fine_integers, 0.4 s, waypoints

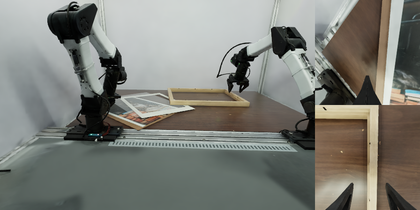R 518 -303 55, 33 2 -94, 6 -100 0, 67. L 150 420 34, -8 27 -96, 76 -60 -24, 0. Camera -560 130 303, 95 6 -31, 6 -100 0
51774,-30282,5490,-30834,-879,-5261,6651,14999,42017,3410,-25835,-12163,-625,0

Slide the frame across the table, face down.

51730,-30282,3815,-30868,-865,-5322,5206,15851,43271,2618,-25826,-12198,-654,0
